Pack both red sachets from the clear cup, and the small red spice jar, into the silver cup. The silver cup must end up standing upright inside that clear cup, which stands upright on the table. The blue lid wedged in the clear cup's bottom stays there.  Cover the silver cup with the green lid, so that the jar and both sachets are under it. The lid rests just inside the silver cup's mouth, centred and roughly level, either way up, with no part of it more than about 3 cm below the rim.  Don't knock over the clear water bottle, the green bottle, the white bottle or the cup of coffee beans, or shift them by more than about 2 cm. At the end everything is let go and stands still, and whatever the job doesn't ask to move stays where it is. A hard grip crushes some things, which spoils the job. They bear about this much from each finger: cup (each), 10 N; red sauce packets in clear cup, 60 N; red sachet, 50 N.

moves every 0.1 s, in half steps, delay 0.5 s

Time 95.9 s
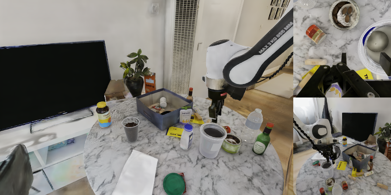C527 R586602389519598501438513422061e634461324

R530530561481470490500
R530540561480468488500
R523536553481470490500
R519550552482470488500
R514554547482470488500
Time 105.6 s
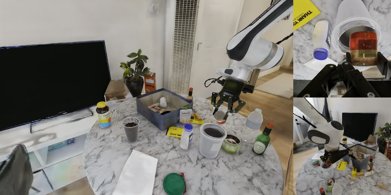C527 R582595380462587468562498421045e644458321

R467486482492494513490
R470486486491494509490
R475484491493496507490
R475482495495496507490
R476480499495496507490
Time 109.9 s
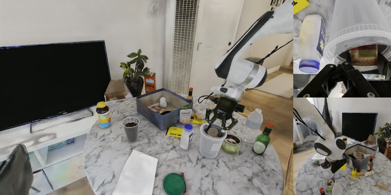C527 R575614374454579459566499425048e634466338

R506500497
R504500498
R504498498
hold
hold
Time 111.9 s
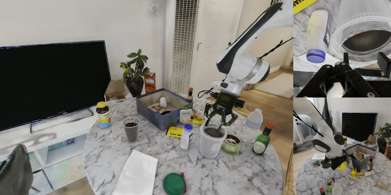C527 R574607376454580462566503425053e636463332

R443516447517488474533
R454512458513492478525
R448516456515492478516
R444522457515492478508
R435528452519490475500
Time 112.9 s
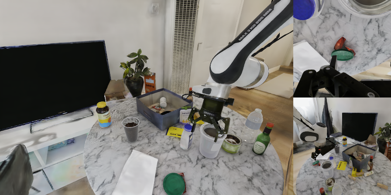C527 R556605356479594472576498435088e632460321

R433546464516494484500
R434552470518494482500
R427558469521492479500
R438552476518496484500
R440560473518496482500
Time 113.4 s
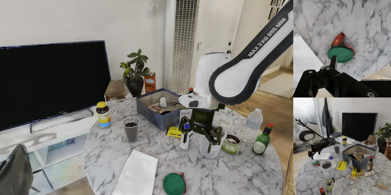C527 R546609346492598482580496441088e625463321

R443568477521494479500
R443572477523492477500
R451564482520494479500
R458564489520496481500
R466560500520498483500
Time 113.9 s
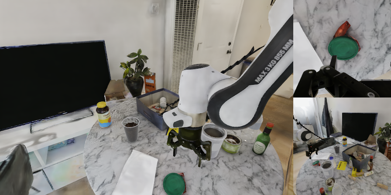C527 R535615337501600492584495445088e615468321

R472556506520498483500
R475550507518498486500
R479544507517498488500
R481536510517498488500
R485532512517500488500
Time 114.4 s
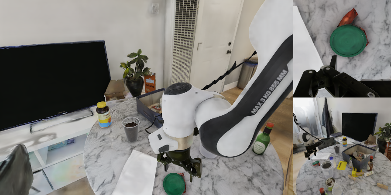C527 R528625330509600501586493450088e603476319

R485530512515500490500
R485530510515500490500
R487530510515500490500
R489526511515500490500
R492520515513500492500
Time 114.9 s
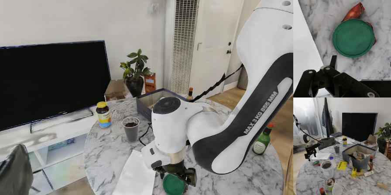C527 R524631329513599507587491452088e597481317

R494516517513502492500
R496512519511502494500
R498512518511502494500
R498512516511502494500
R497510510509500495500
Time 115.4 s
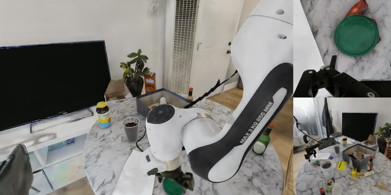C527 R523634327516598509587491452088e594484316

R497508504505500495500
R498506502
hold
hold
hold
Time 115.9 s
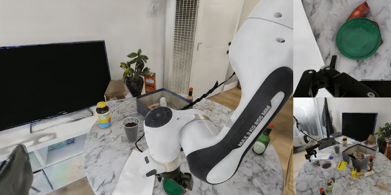C527 R523635329517598513587491452088e592485315

hold
hold
hold
hold
hold
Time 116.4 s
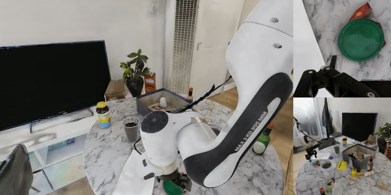C527 R522636330519597515587490451088e591487314

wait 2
R502506502504514501500
R502516504508530503500
R503526508513542504500
R503536508517548504500
R499542506516546502500
R493542505514540502500
R490536503510530501500
R490532503506520501500
R490528503502512502500
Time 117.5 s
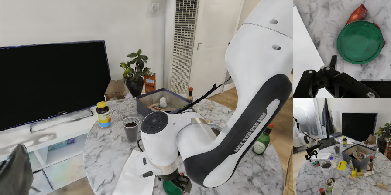C527 R523637331520597516579493439088e590488314

R492526503500508500500
R492524503
R492522501
R492522499
R492518497
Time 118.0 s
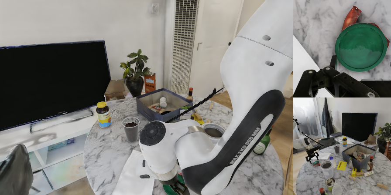C527 R524643332523596519566499425088e587492312

R492516497
R492512497
R492512497
R492510497
R494508499
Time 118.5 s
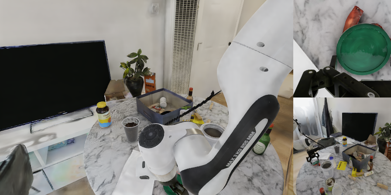C527 R524645333523595519565499424088e586494312

R496504499
hold
hold
hold
hold
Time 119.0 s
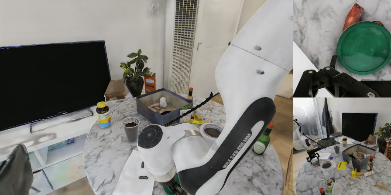C527 R523646333524595518564499423088e585495312

hold
hold
hold
hold
R504500499500498500460
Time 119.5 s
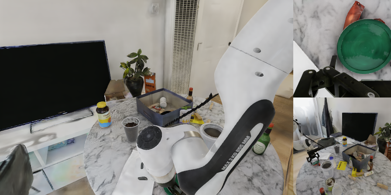C527 R523647332523595518564499423088e585495311

R504500499500498500460
R504500499500498500460
R504500499500498500460
R504500499500500500460
R504500499500500500460
R504500499500500500460
hold
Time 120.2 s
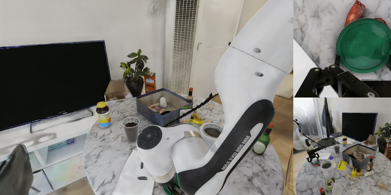C527 R522647332523596518564499423076e585495311

hold
hold
hold
R504488499493500509490
R502476498486500516490
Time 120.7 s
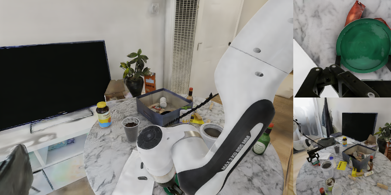C527 R522647332523596518564500423075e585495311

R502462498479500523490
R500450498475502527490
R500442498474502530490
R500438498474502530490
R528450484480500521490
R557464471487500512490
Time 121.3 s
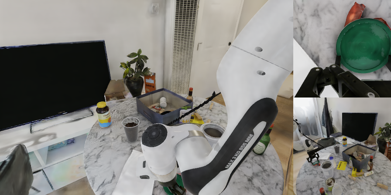C527 R522647332518597516564501424075e586493312

R574474460493500505490
R580480451494500503490
R583480453
R579480459
R579482459
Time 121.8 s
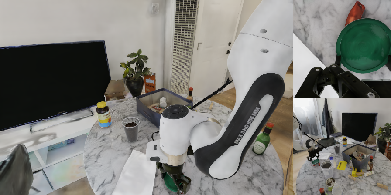C527 R524641333502600503564501423075e593486320

R574484462
R566484467
R549484475
R525496487502504504490
R503506496502504504490
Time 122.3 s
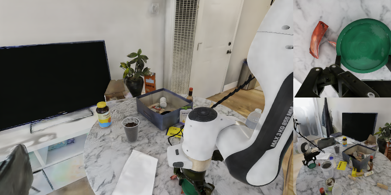C527 R541641325502600500565499424075e599480319

R492514501
R484518502
R482522502
R480524501
R478524501
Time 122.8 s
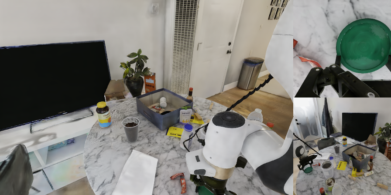C527 R553642319501600499565498424075e601477317

R476522501
R472520504
R472518504
R470514504
R472510502
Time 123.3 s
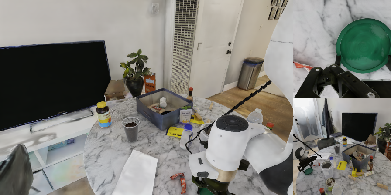C527 R555645319501600499565499424075e599479316

R472506502502504502514
R472504502502504502513
R472504502502502502513
R472504502500502502508
R478504503
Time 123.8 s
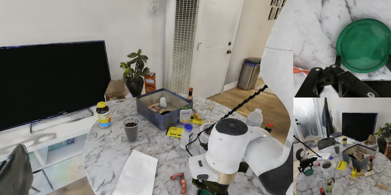C527 R555647319501600499565499424075e597480316

R486504502
R494504501
hold
hold
R504498501
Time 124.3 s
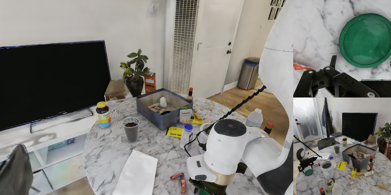C527 R553647319500600500565500424088e596481316

R504496501
R504496499
R502496498
R501496496
R502496498
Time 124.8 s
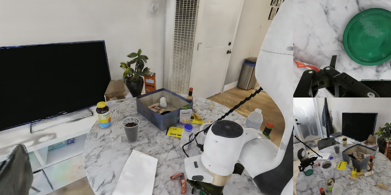C527 R551648319500600500564500423088e595482316

R500496500
R500496500
R500496502
R500496500
R502496500
